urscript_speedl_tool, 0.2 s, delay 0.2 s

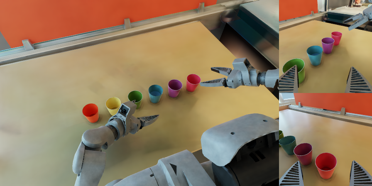R 349 752 666, -68 53 51, 60 0 80, 118. L 23 742 460, 52 50 69, 80 -1 -59, 119. Camera 903, 0 80 60, 100 0 0

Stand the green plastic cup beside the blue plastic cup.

speedl(in_tool([0.000, 0.000, 0.000, 0.00, 0.00, 0.00]), a=5) # right
rq_move(0) # right
speedl(in_tool([-0.002, 0.000, 0.001, 0.00, 0.00, 0.00]), a=5) # left
rq_move(1) # left
